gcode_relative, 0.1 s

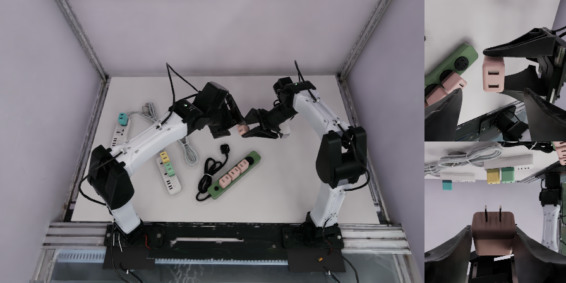R 327 -83 181, -13 66 -74, -98 -18 1, 41. L 318 -44 220, 46 -51 -73, 15 -76 63, 65. Camera -152 10 945, 49 3 -87, 1 -100 -3

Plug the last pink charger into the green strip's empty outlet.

T1 G91 G1 X0.0 Y0.0 Z0.0 A0.0 B0.0 C0.0 S0.0
T2 G91 G1 X-0.1 Y-0.2 Z-0.5 A0.0 B0.0 C0.0 S65.0
